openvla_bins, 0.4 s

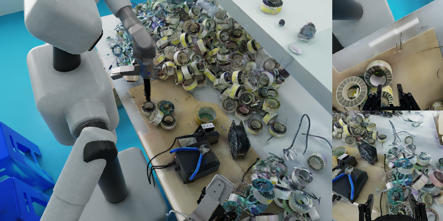R 154 249 762, 56 -12 82, 72 56 -41, 70. L -77 -64 1222, 0 60 80, 0 -80 60, 30. Camera 1018, 0 -60 -80

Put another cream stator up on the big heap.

128 128 128 128 128 128 255 128 131 133 129 130 126 111
